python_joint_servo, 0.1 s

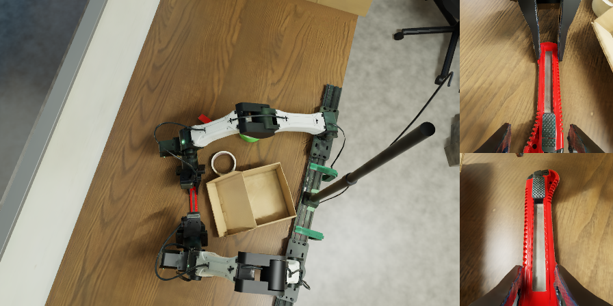R joints 24 152 117 -48 -59 -82, 404 87 14, -29 80 -52, 94 34 0, 23. L joints 10 109 57 -20 49 75, 374 189 54, 32 -70 -64, -94 -34 -9, 43. Camera 231 225 1322, 6 -23 -97, -96 -27 0
right.servo_j([0.411, 2.644, 2.042, -0.843, -1.021, -1.439])
right.gripper.move(0.023)
left.servo_j([0.172, 1.911, 0.993, -0.357, 0.855, 1.303])
left.gripper.move(0.043)

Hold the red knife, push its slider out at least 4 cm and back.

right.servo_j([0.412, 2.644, 2.043, -0.844, -0.998, -1.440])
right.gripper.move(0.000)
left.servo_j([0.174, 1.902, 0.972, -0.361, 0.866, 1.310])
left.gripper.move(0.042)
